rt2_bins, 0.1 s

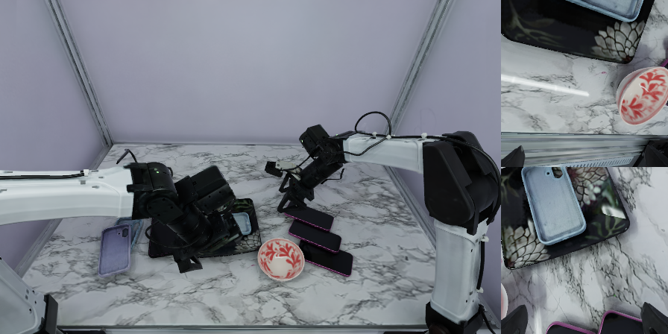R 347 -102 101, -2 63 -78, 98 -16 -15, 89. L 150 62 138, 14 -33 -93, 38 -85 36, 94. Camera -175 0 652, 77 -1 -64, 0 -100 2

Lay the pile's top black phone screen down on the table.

0 132 113 124 120 131 119 19 128 128 128 128 128 128 0
